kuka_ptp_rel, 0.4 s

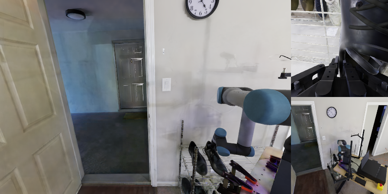R joints -234 10 84 -212 -91 -197, 461 -406 -265, 27 -39 -88, 62 77 -15, 6. Camera 77 637 519, 78 -56 -27, -59 -81 -4

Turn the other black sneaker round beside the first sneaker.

PTP_REL {A1 0.02, A2 -0.06, A3 0.02, A4 0.51, A5 -0.13, A6 -0.04}
GRIP(45.0)
